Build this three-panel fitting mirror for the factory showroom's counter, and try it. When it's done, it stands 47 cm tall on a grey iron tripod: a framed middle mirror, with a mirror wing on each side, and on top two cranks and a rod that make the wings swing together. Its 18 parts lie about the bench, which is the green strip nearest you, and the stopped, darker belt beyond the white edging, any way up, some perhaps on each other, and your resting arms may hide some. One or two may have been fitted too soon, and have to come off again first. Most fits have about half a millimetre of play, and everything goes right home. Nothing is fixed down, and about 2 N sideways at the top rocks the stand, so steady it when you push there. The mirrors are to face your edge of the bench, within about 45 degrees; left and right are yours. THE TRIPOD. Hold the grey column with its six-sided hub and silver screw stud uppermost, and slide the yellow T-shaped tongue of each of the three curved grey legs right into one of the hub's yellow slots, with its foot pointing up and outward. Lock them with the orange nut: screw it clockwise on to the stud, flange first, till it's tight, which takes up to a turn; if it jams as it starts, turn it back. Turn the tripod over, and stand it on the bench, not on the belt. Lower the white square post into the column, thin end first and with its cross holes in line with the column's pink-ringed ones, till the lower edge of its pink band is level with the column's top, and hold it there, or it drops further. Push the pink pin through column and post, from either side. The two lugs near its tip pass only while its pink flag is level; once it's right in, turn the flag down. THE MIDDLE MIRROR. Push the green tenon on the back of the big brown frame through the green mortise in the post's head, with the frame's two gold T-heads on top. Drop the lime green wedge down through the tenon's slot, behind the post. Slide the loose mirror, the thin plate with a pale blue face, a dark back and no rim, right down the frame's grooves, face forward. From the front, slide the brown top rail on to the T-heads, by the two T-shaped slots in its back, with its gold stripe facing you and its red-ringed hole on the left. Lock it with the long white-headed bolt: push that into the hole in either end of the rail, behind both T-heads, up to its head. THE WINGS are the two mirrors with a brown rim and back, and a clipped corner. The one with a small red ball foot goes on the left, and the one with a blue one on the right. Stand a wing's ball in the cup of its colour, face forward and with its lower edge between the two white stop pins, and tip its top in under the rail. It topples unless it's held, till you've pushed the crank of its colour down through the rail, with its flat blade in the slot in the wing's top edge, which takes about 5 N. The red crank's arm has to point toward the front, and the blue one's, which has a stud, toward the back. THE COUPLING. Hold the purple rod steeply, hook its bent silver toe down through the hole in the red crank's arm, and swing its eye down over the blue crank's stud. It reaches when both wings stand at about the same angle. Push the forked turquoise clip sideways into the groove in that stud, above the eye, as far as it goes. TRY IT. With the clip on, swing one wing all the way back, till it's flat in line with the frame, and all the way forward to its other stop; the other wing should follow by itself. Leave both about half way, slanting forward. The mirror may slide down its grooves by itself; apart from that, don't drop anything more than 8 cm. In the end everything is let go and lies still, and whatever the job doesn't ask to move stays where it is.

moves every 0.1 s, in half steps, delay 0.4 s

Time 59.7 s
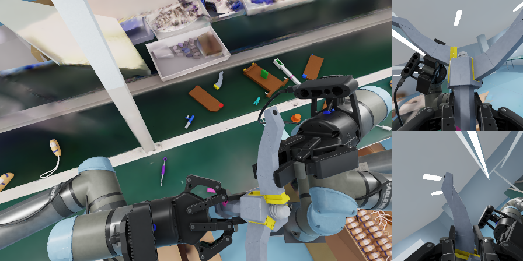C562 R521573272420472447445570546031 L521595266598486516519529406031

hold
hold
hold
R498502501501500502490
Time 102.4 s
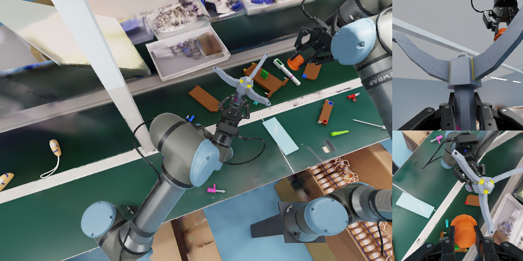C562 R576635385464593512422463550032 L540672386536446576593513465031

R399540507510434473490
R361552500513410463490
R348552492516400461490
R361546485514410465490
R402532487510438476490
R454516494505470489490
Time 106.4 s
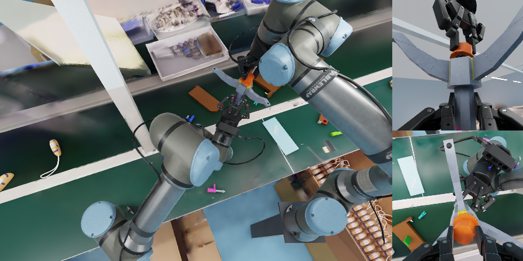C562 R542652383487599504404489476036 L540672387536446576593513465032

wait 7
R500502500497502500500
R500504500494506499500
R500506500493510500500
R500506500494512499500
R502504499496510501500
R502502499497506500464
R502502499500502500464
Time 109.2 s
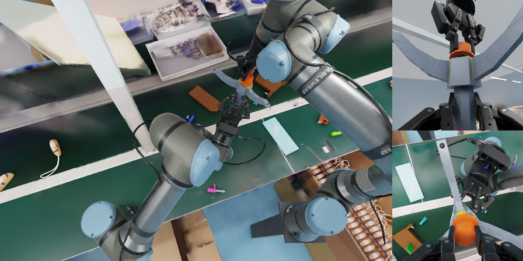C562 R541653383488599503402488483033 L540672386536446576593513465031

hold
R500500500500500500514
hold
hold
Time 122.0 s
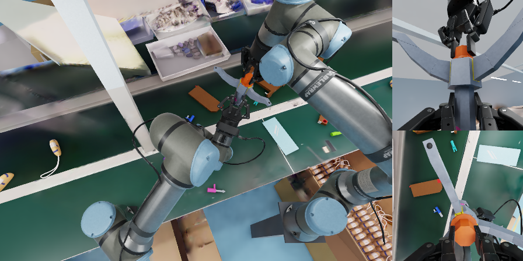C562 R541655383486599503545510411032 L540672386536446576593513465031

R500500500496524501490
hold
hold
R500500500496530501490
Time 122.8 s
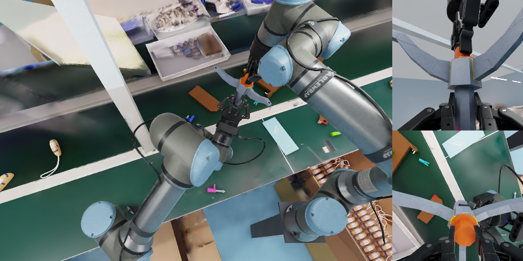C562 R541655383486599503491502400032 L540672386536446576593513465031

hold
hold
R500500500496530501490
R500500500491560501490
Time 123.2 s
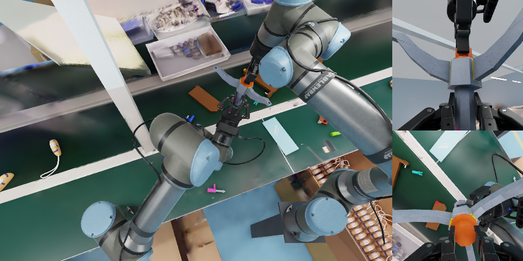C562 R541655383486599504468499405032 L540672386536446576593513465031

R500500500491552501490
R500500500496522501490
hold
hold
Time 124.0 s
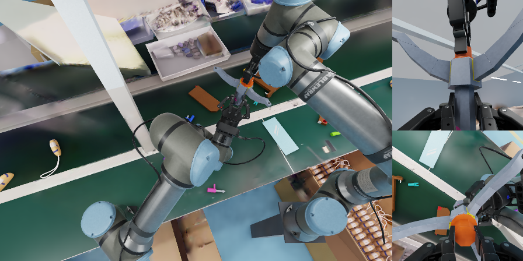C562 R541655383486599503445495417032 L540672386536446576593513465032

R498500501498522501490
hold
hold
hold
hold
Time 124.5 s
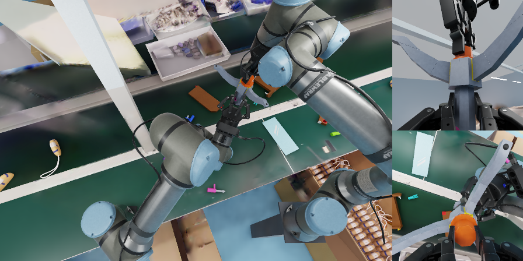C562 R541655383486599503425492434033 L540672386536446576593513465032

R500500500500500500514
R500500500500500500514
R500500500500500500514
R500500500500500500510
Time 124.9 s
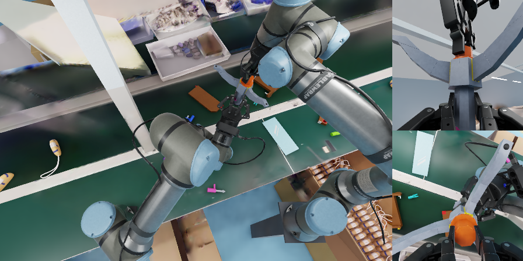C562 R541655383486599503425492434033 L540672387536446576593513465032

hold
hold
hold
hold
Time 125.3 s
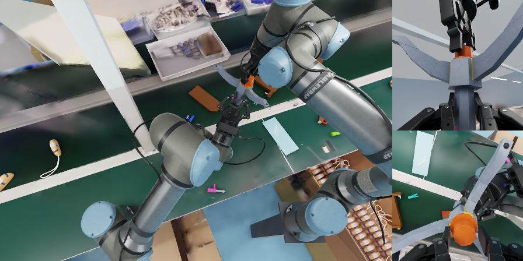C562 R541655384486599503426492434047 L540672386536446576593513465032

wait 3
R503488500
R504476499
R504466499
R503476500500500500540
R501482502500500500540
R501492502500500500540
R500496500500500500528
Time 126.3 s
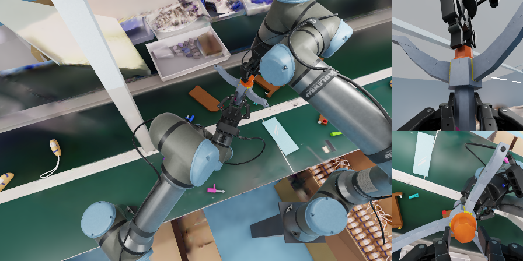C562 R542652383486599503426492434047 L540672386536446576593513465032

R500502500500500500515
hold
hold
hold
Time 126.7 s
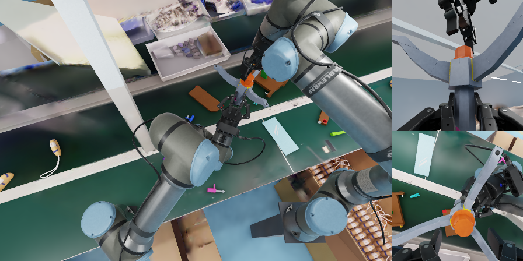C562 R542649383486599503426492434086 L540672386536446576593513465032

hold
R534438512511508512500
R604324523535522534500
R639272520547530540500
R598346505533520528500
R532452499510506507500
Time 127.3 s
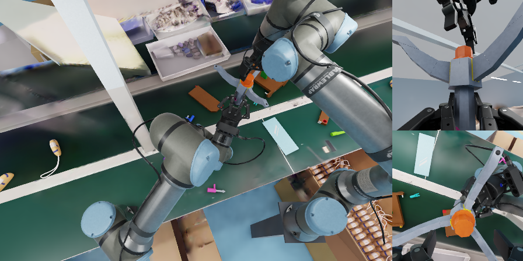C562 R543648384485599504425492434088 L540672386536446576593513465032

hold
hold
hold
hold
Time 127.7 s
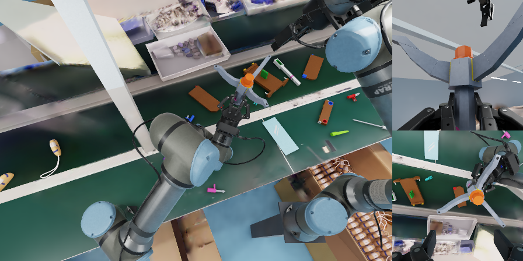C562 R560620386469591527419490442088 L540672386536446576593513465032

L503504498504494512490
L505508494509488526490
L509514491513484538490
L509514491511486539490
L507514492510486537490
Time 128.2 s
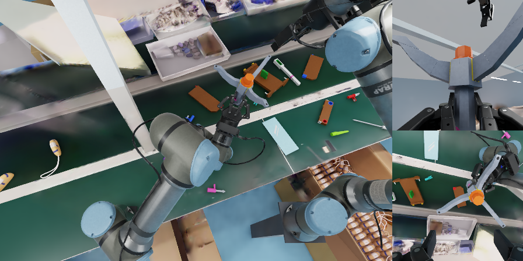C562 R560620386470592526419490442088 L540672386536446576593514466032

L506514491507484537490
L507516490508484539490
L509514489507484540490
L507516490505484538490
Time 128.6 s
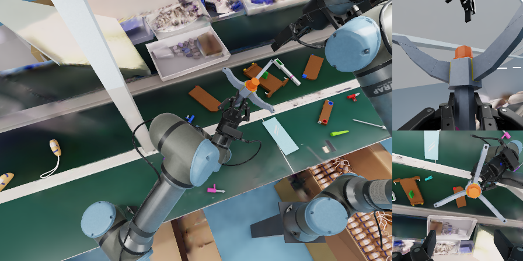C562 R560620386470592526419490442088 L542675385542450576589538476032

L507516490505484538490
L506518488503484538490
L508516487504484539490
L508516487501484539490
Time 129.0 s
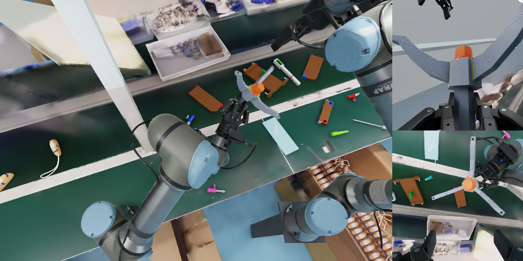C562 R560620386470592526419490442088 L543678383545457578579559487032

L509518489501484539490
L508518487500484537490
L508518487500484537490
L508518487498486538490
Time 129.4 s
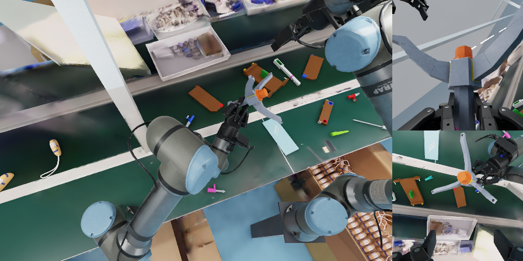C562 R560620386470592526419490442088 L545682381546467582564577496032

L508518487497484540490
L508520487495484538490
L508520487495484538490
L508520487495484538490
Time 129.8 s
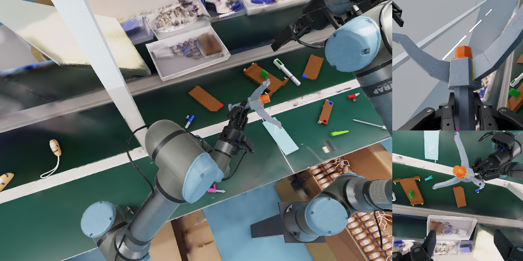C562 R560620386470592526419490442088 L546685379545478587543590500032

L508518487494484539490
L508518487493484538490
L508518487492484536490
L509518486492484536490
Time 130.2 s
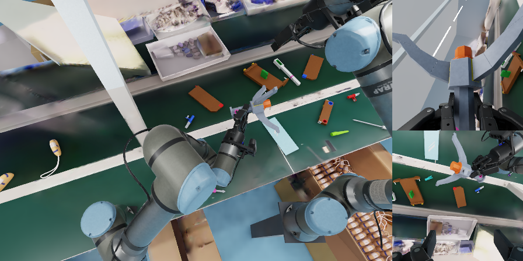C562 R560620386470592526419490442088 L548689377540491591520598501032

L508518487490484537490
L508516487489484535490
L508516487489484535490
L508518487487484537490
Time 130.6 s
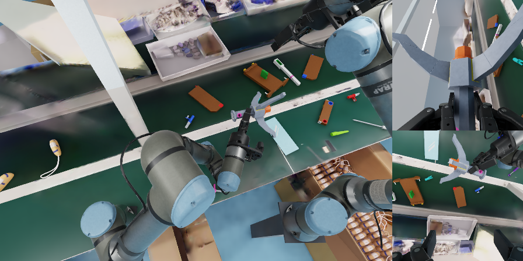C562 R560620386470592526419490442088 L549694374531504595497600496032

L508518487487484537490
L507518485486484535490
L507516485485484533490
L505516486482484533490
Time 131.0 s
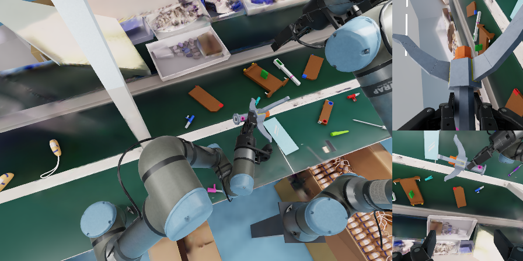C562 R560620386470592526419490442088 L551697372518517597474596488032

L506514488482484533490
L508514487484484532490
L506514488484484532490
L505514486481484531490
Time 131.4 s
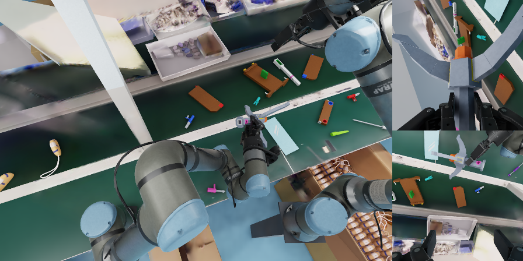C562 R560620386470592526419490442088 L552702369504530595455586475032

L505514486479484533490
L505514486479484533490
L506514488480484530490
L502506493487488519490
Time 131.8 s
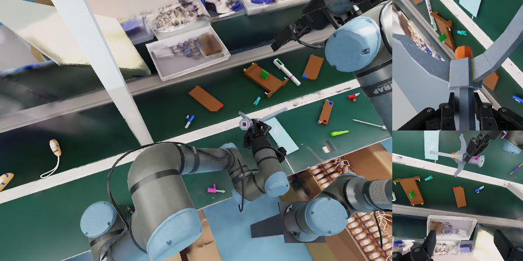C562 R560620386470592526419490442088 L553705367487540591442571461032

L504504492487490517490
L502508493486490518490
L505510494486490518490
L502512493486490518490
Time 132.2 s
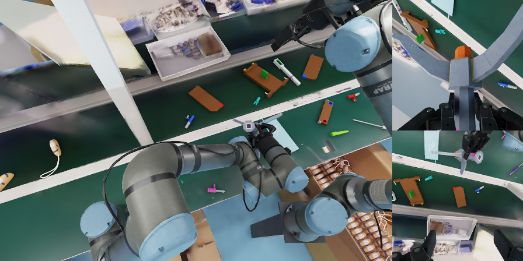C562 R560620386470592526419490442088 L554708365471547583435554447032

L502510493486490518490
L504510492484490519490
L502508496489494513490
L502508496491494511490
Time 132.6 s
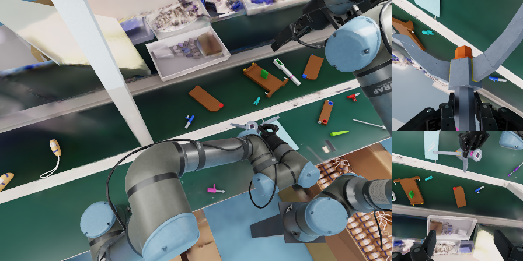C562 R560620386470592526419490442088 L554710363461550577433542439032

L500506497488494511490
L503508498488492514490
L500508497487494512490
L502506499491494509490
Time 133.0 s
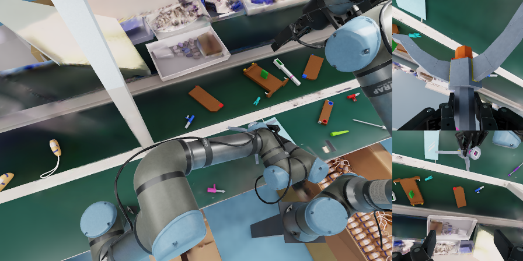C562 R560620386470592526419490442088 L555711362453552571433531433032

L500504497491496509490
L502506499491494509490
L500506497491494509490
L502506499491494509490
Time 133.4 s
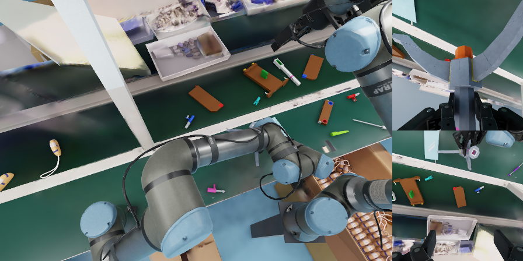C562 R560620386470592526419490442088 L555712361447554565434521428032

L499506498491496509490
L502506499491496509490
L499504498495496506490
L500504500495496506490
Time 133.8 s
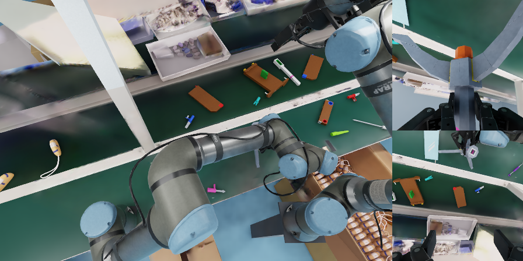C562 R560620386470592526419490442088 L556713360442555560435514425032

L499504498493496508490
L502506499489496508490
L500506497490496510490
L499506498490494510490
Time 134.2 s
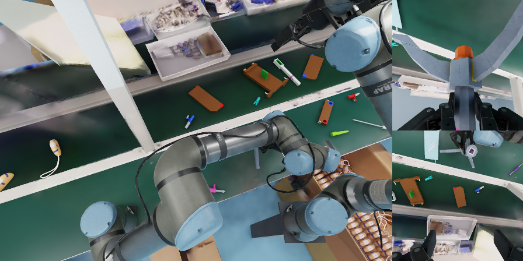C562 R560620386470592526419490442088 L556714360438555557437508423032

L499506498490494510490
L500504500492496506490
hold
hold
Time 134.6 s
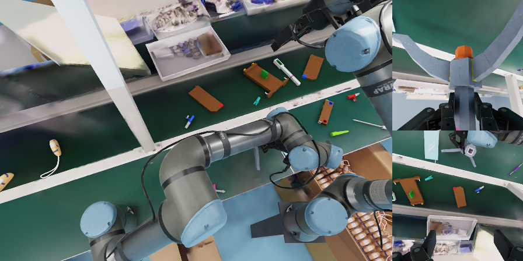C562 R560620386470592526419490442088 L556715359434555552438500421032

hold
hold
L490506497502494499490
L471520487502478493490
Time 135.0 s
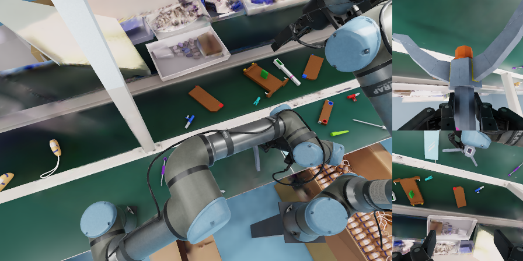C562 R560620386470592526419490442088 L556715359432555548440496420032

L446536473505456489490
L430544462506444488490
L435538458509444491490
L454526467506460495490
L477510482504478499490
L492504496500494500490
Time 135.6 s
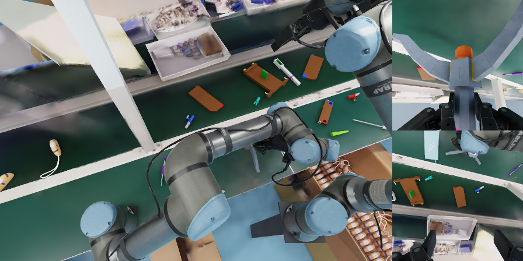C562 R560620386470592526419490442088 L549720355426557534458500409032

hold
hold
hold
hold
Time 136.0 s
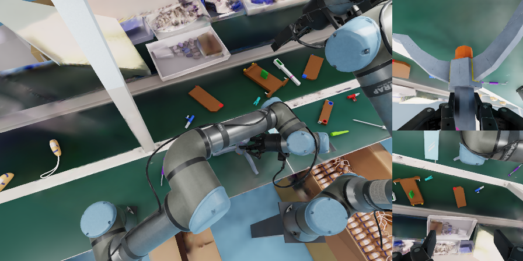C562 R560620386470592526419490442088 L543723351422558523475504403032

L499504498
L499508498
L500512500500498503490
L500512500
L500512500
L500512500
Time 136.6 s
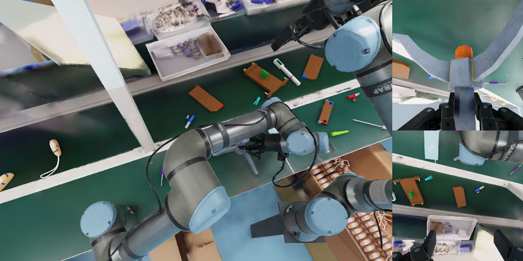C562 R560620386470592526419490442088 L543724351422558522475504403032

L500512500
L500512500
L497512500
L497512500
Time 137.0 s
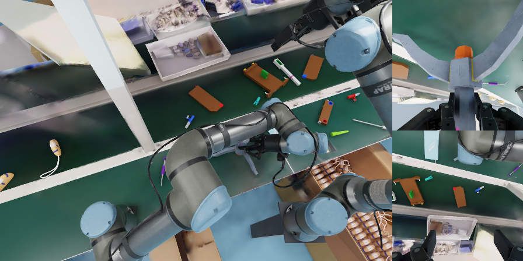C562 R560620386470592526419490442088 L543725351421557522476503403032

L498510501
L500508500
L500510500498498501490
L500510500
